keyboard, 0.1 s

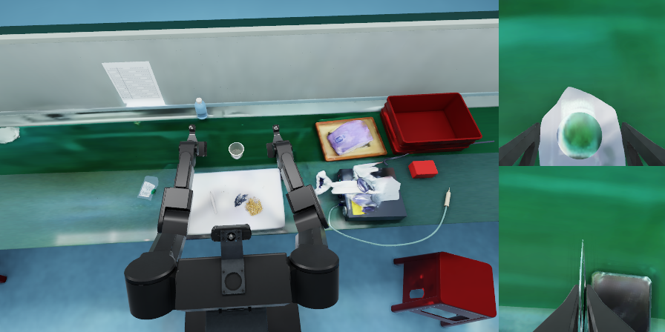R 126 1181 712, -8 86 51, 99 -1 17, 7. L -246 1189 716, 0 87 50, 100 0 0, 72. Camera 1234, 0 88 47, 100 0 0

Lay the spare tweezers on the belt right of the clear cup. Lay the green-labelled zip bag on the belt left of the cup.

R> a17 f4 w11 e3 x2 L> d12 f3 e4 x11
